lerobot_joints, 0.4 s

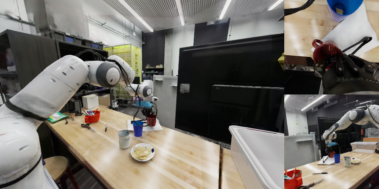R joints -7 44 7 -78 -7 122 0, 734 -25 67, -1 0 -100, -1 100 0, 7. Camera -20 -447 481, 82 52 -22, 54 -84 0
{"j1.pos": -7.0, "j2.pos": 44.0, "j3.pos": 7.0, "j4.pos": -77.6, "j5.pos": -6.6, "j6.pos": 121.9, "j7.pos": 0.4, "grip.pos": 8}

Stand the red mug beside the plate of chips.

{"j1.pos": -9.0, "j2.pos": 37.0, "j3.pos": 7.4, "j4.pos": -83.7, "j5.pos": -5.9, "j6.pos": 121.2, "j7.pos": -1.0, "grip.pos": 0}
